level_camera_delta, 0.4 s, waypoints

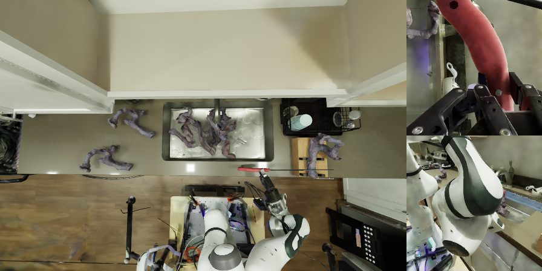R 258 994 -99, -39 -3 92, 4 -100 -1, 31. Camera 1150, -6 99 10, 100 6 0

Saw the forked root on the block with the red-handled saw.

R490470506498501498469
